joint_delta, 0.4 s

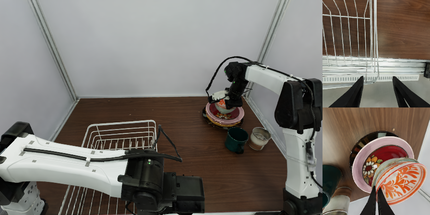R joints 10 125 114 -66 4 -74, 475 -332 125, 24 -3 -97, 96 -12 24, 3. L joints -94 110 98 -73 -19 -99, 27 14 153, 31 -10 -95, 7 -99 13, 58. Camera -170 11 657, 77 0 -63, -1 -100 -1

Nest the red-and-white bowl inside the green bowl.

R500500507490499500515 L500500500500500500499
